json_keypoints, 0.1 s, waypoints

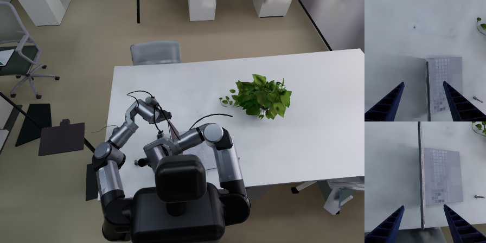R 345 12 277, 49 -20 -85, 8 -96 27, 72. L 563 49 274, 40 -25 -88, 7 -95 31, 72. Camera -122 -30 1334, 53 -2 -85, -9 -100 -3
{"right": {"points": [286.5, 36.0, 378.8, 341.7, 56.5, 264.6, 349.2, -31.5, 289.3]}, "left": {"points": [515.5, 79.1, 380.0, 566.5, 4.9, 288.3, 559.8, 92.7, 260.1]}}

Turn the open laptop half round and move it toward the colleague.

{"right": {"points": [279.7, 48.2, 379.1, 334.7, 65.6, 264.3, 341.9, -22.0, 291.3]}, "left": {"points": [521.7, 69.0, 381.2, 572.7, -4.5, 288.8, 566.0, 83.8, 261.3]}}
